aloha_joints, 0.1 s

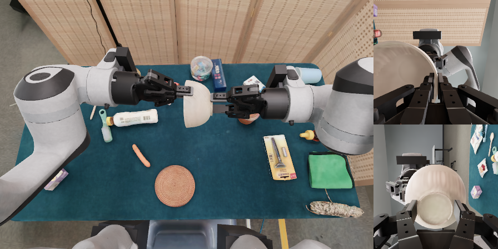R joints 47 -30 -52 -146 65 106 -78, 403 -74 409, 0 99 -12, 0 -12 -99, 51. L joints 0 -20 1 -145 -88 89 -10, 403 5 455, 0 -100 -1, 0 -1 100, 5. Camera 173 -16 854, 36 3 -93, 7 -100 -1
[0.006, -0.341, 0.025, -2.530, -1.537, 1.558, -0.166, 0.06, 0.825, -0.518, -0.914, -2.552, 1.128, 1.855, -1.360, 0.60]

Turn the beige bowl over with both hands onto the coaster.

[0.008, -0.401, -0.026, -2.480, -1.435, 1.663, -0.286, 0.00, 0.931, -0.445, -1.071, -2.564, 1.247, 1.735, -1.509, 0.13]
